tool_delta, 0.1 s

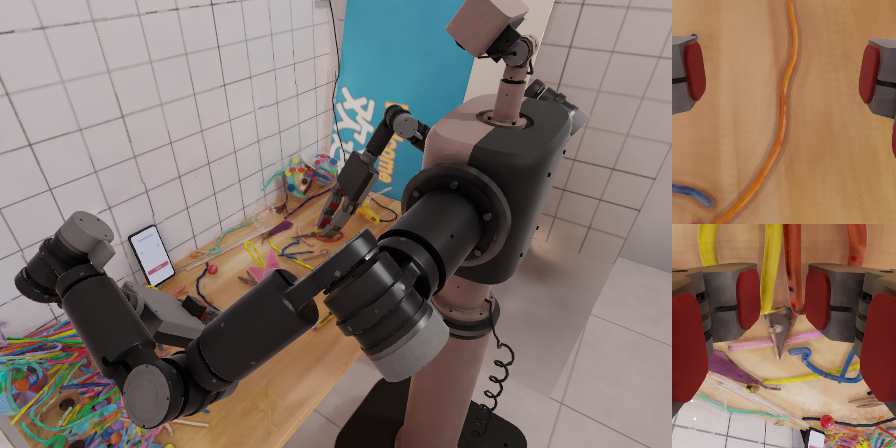R -37 773 1090, -49 86 -14, 26 -1 -96, 35. L -216 711 615, 45 77 45, 71 0 -70, 106. Camera 788, 0 56 83, 100 0 0

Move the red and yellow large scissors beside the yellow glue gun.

R501500500500502499501 L500500500500500500500
